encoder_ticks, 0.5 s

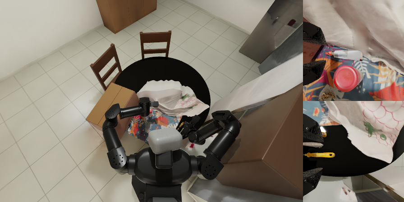R joints -114 -40 161 -148 -148 -70 -58, 352 -292 114, 40 -34 -85, -64 -77 0, 59. L joints -83 30 -98 -98 20 76 -41, 529 154 94, 25 9 -96, -96 -8 -26, 33. Camera -36 59 1340, 46 1 -89, 2 -100 0
754,1592,3884,364,366,1248,1387,59,1106,2384,930,933,2272,2914,1586,33

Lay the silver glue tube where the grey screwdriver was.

754,1592,3884,364,366,1248,1387,60,1106,2371,912,961,2308,2892,1623,33
